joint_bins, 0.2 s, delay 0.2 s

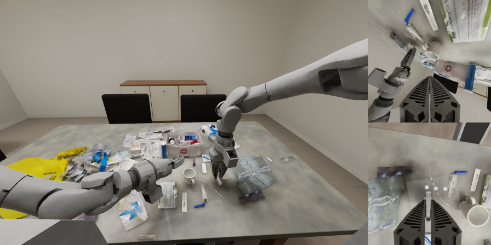R joints 24 -32 -131 -91 -15 43 46, 219 -139 40, -1 1 -100, -17 98 1, 15. L joints -14 73 157 -140 103 32 -25, 217 34 149, 72 -60 -34, 48 79 -38, 0. Base. Camera -242 26 574, 89 0 -46, 0 -100 0

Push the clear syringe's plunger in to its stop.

127 125 127 122 123 122 127 0 128 128 128 128 128 128 128 0 128 128 128
